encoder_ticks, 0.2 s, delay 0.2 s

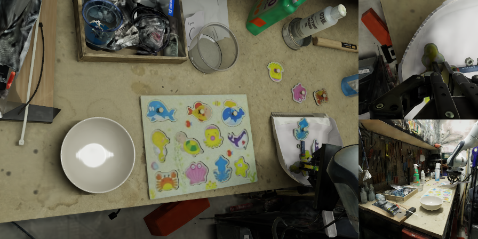R joints -49 31 -4 -104 11 146 38, 424 -554 29, 15 -10 -98, 97 -17 17, 11. Camera 444 203 715, 13 -48 -87, -6 -88 48
1485,2404,2003,864,2173,3713,2484,11

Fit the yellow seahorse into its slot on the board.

1504,2336,2002,841,2140,3670,2491,0
